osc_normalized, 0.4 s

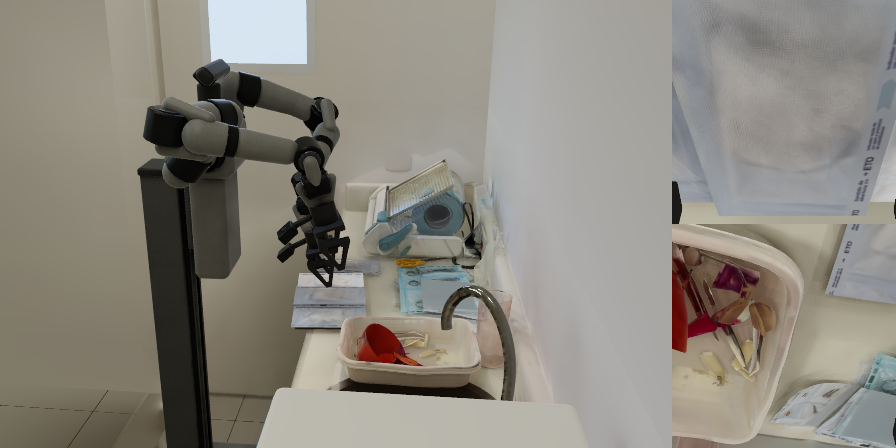R 335 -317 223, 25 7 -97, -25 97 1, 89. L 296 -104 79, 27 1 -96, -5 100 -1, 82. Camera 463 -1760 829, -8 94 -34, 100 9 0

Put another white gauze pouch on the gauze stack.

[0.000, 0.000, 0.000, 0.000, 0.000, 0.000, -0.97, 0.003, 0.005, -0.059, 0.001, 0.001, -0.001, -0.84]
